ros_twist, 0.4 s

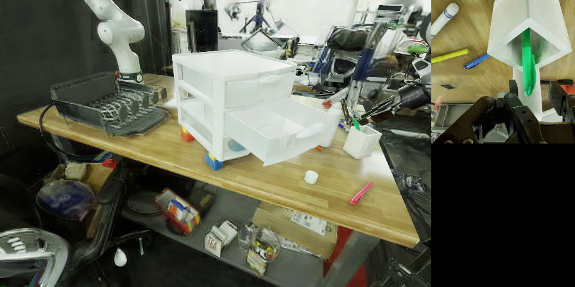R 520 -214 135, 59 25 -77, -43 90 -4, 36. Camera 177 527 438, 75 -39 -54, -45 -89 2

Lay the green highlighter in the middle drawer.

twist: {linear: {x: 0.012, y: 0.004, z: -0.014}, angular: {x: -0.01, y: 0.00, z: -0.01}}
gripper: {position: 0.036}
